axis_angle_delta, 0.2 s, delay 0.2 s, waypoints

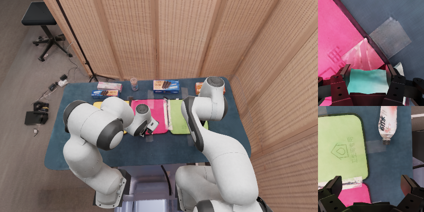R 322 -253 301, -3 1 -100, -100 2 3, 85. L 340 57 31, 2 -1 -100, -85 53 -2, 51. Camera -103 -47 1189, 48 2 -88, 5 -100 1

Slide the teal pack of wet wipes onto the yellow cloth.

left position: 4.7 6.2 0.0; rotation: 0.08 0.14 0.99 8.8; gripper: 5.1
